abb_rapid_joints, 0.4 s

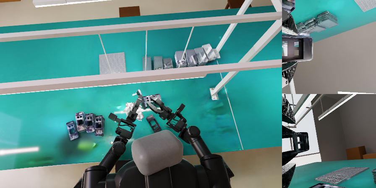R joints 5 -23 17 -96 -116 28 12, 465 -34 181, 71 70 9, -7 20 -98, 79. L joints 7 24 -34 -112 89 -12 5, 483 24 190, 90 -43 -5, -6 -24 97, 54. Camera 59 43 1290, 38 -2 -93, -9 -100 -1
T_ROB_R: MoveAbsJ [4.7,-23.1,17.1,-96.4,-115.9,28.0,12.4], vmax, fine, tool0;
T_ROB_R: g_MoveTo 78.9;
T_ROB_L: MoveAbsJ [6.6,23.6,-33.6,-112.1,89.2,-12.1,4.8], vmax, fine, tool0;
T_ROB_L: g_MoveTo 54.1;

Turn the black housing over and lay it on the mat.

T_ROB_R: MoveAbsJ [1.0,-24.1,19.1,-93.3,-106.2,24.9,17.9], vmax, fine, tool0;
T_ROB_R: g_MoveTo 79.3;
T_ROB_L: g_MoveTo 43.0;
